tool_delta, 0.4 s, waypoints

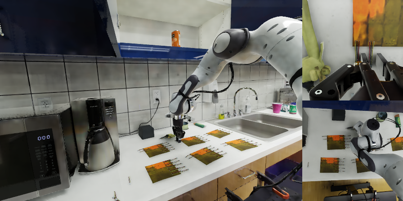R 176 410 832, 0 100 -1, 34 -1 -94, 20. Camera 424, -1 13 99, 100 5 0

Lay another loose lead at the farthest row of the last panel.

R495504482500500496499
